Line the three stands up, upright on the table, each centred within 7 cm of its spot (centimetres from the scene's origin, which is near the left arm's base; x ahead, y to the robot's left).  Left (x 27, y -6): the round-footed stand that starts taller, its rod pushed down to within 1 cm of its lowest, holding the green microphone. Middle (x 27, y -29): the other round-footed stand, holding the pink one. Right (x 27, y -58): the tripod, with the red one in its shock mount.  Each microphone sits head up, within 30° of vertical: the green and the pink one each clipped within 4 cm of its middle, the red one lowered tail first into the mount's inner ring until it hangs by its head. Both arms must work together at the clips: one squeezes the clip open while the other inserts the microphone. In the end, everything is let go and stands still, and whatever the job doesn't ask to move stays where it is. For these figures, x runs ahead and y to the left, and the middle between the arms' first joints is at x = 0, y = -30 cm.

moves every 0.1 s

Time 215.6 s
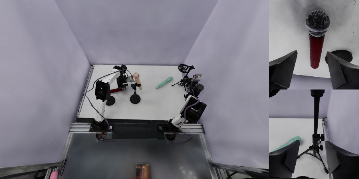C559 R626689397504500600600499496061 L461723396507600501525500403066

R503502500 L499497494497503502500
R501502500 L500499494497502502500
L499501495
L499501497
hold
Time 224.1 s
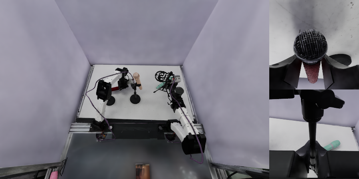C559 R570669380488495599599498512009 L462730393504600497523496403039

R455527458492501501492 L501492503
R456527460492499500492 L502492504
R454527464493498499492 L502493504
R452526467494497499492 L501495503
R449526471494496499492 L501497502
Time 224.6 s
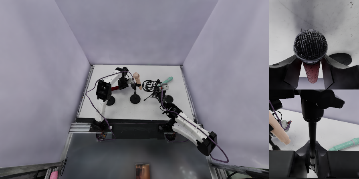C559 R544671363473498596596498527009 L462729393505600498522497403039

R449524475495496499492
R458525482497499500492
R466527487499500501492
R485529494500503502492
R499530498501504504492
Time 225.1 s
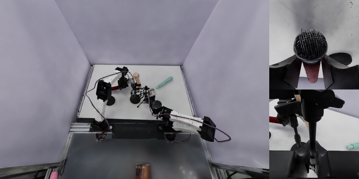C559 R523681355461504592592494539009 L462728394505600498522497403039

R506526501501505504492
R506524501501504504492
R505517500500504503492
R505513500500503503492
R505509499500502502492
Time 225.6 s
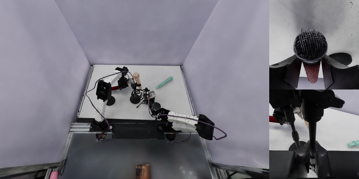C559 R524687355464501593593496536009 L462728394505600498522497403039

R504509499
R504511498
R504512498
R505513498
R505513498498502499492
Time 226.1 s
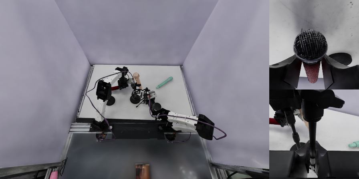C559 R524688355464500593593498536009 L462728394505600498522497403039

R504512499498502499492
R502507499
R501505499
R501505499
R501504499
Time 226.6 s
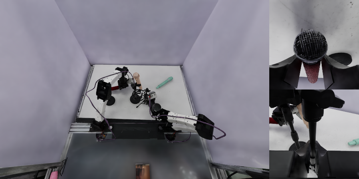C559 R525689355466500594594499534009 L462728394505600498522497403039

R500504499
R500504500
R500504500
R500504500
R500504500
R500504500
R500504500
R500504500
R500504500
R500504500
R500504500
R500504500
R500504500
R500503500
R501503500
R501503500
R501502500 L502491499501500496490
R500500500 L504481498502500493490
L510457494505501484490
R501500499 L514436490507502475490
L515421483509504467490
L514418477508506462490
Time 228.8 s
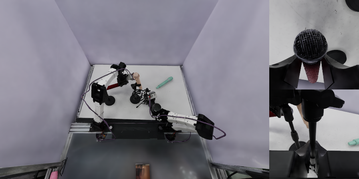C559 R525689355466500594594499534009 L468707392528596510520504402039

L511424472506507461490
L514431471505509460490
L519435467503509463490
L523434465502510465490
L526431464501509468490
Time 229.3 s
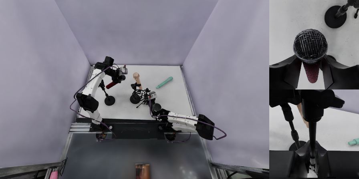C559 R525689355465501594594499535009 L471677382564575517515509402039

L527428464501507471490
L528422466501505473490
L529420465500503474490
L531420462498502475490
L533424459496502475490
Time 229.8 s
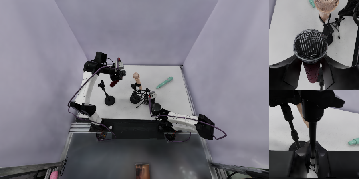C559 R525689355466501594594499534009 L477650371581555520515513402039

L536427457495501476490
L536428457494500476490
L539427459495498476490
L540426461496496475490
L542429462497494475490
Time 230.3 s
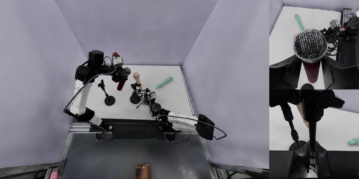C559 R525689355466501594594499534009 L491622349593531517517505402039

L541431465497490475490
L543440477498488477490
L545447490498487479490
L545464511499487484490
L546479526499488489490
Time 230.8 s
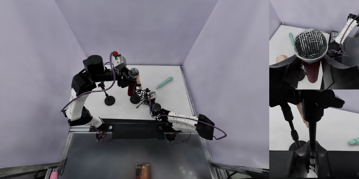C559 R525689355466501594594499534009 L504604332597512520521500402039

L542497535499490493490
L538507534499492496490
L529511527500494496490
L524510521502496495490
L520509517502497494490
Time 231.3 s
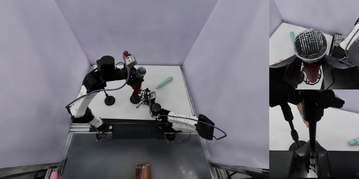C559 R525689355466501594594499534009 L513611339595515526527496404039

L514503513504498493490
L510495510505498491490
L509493509505499491490
L510492509505499492490
L511492510504499493490
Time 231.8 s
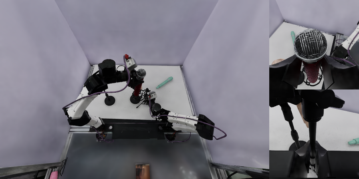C559 R525689355466501594594499534009 L513614339595513527528497404039

L512493510503499494490
L512494510502499495490
L511495510502499495490
L511495510502499495490
L511496509502499495490
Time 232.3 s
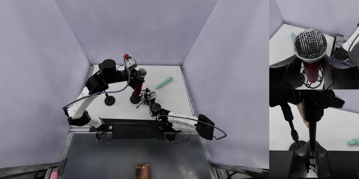C559 R525689355466501594594499534009 L514614340596511527528497404039

L508495508502499496490
L506493506502499496490
L504493504502500497490
L503497503
L502501502
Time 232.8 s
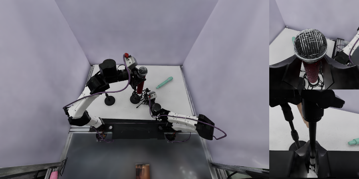C559 R525689355465501594594499535009 L515611341596506528528498404039

L502503502
L501504501
L500503501
hold
hold
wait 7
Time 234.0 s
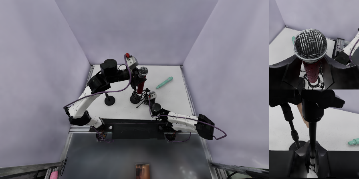C559 R525689355465501594594499535009 L516612342596507528528498404039

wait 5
L499499498
L499500498
L498502496
L496505495500499498490
L496508495
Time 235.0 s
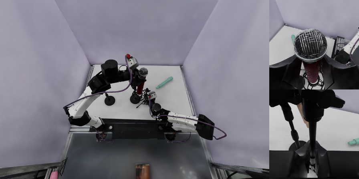C559 R525689355465501594594498535009 L516616342596510528528497404039

L496505495501500497490
L497496495503500496490
L499498496502500497490
L501498498
L501498498
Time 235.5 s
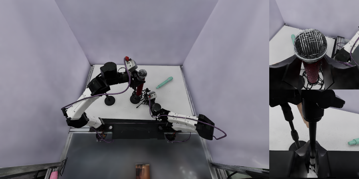C559 R525689355465501594594498535009 L515617341596508528528497404039

L501498498
L500498498
L500498498
L499497498
L499496499
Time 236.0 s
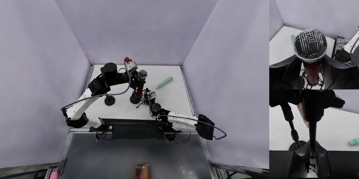C559 R525689355465501594594498535009 L515617340596507528528497404039

L499496499
L500497499
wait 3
L500500499
L500500498
L501501498
L501503498
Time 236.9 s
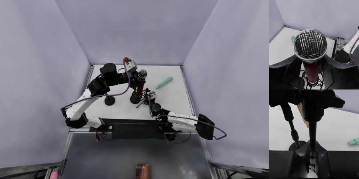C559 R525689355465501594594498535009 L515616340596506528528498404039

L501506499
L500508500
L500509501
L500512501
L501512502
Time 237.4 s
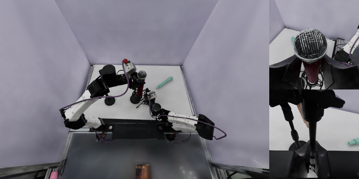C559 R525689355465501594594498535009 L515617339596504528528499404039

L502514502
L503517503497500503490
L503518503497500503490
L503520503497500504490
L503523504496500504490
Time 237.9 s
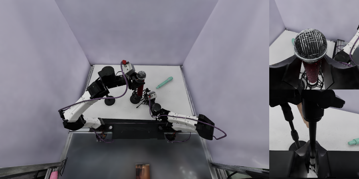C559 R525689355465501594594498535009 L514617338596501528528500404039

L504524505496500505490
L504526505495500505490
L500500500500500500490
L500500500
hold
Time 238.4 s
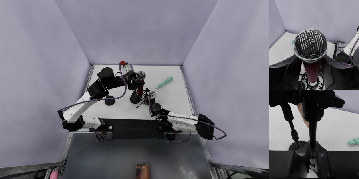C559 R525689355465501594594498535009 L514616338596498528528500404039

L501502501
L501500501
L501498501
L502495501
L504494503498500503490
L506497505496500505490
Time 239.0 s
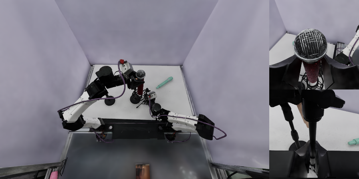C559 R525689355465501594594498535009 L513613338596497528528501404039

L507502507495500507490
L507508507494500508490
L506512507493500509490
L504516506494500508490
L503517505495500507490
